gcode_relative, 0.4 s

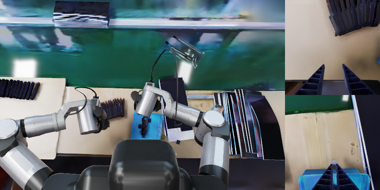R 396 -56 48, 24 -4 -97, -10 -99 2, 9. L 283 187 96, 8 0 -100, 0 -100 0, 37. Camera 76 -20 1268, 30 0 -95, 1 -100 0

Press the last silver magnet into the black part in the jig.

T1 G91 G1 X-41.9 Y8.9 Z19.4 A-1.7 B-0.2 C37.7 S0.0
T2 G91 G1 X0.0 Y0.0 Z0.0 A0.0 B0.0 C0.0 S37.8
